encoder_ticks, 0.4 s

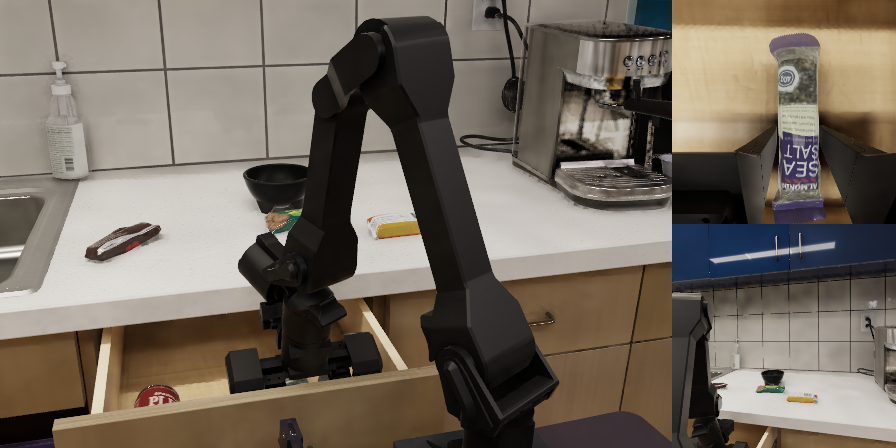R joints 27 115 36 6 10 24, 291 117 56, 35 -1 -94, 2 -100 2, 34. Camera -437 253 572, 91 -23 -35, -24 -97 0
2356,3355,2463,2122,2158,2325,34

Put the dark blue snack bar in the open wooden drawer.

2355,3367,2457,2138,2152,2324,52
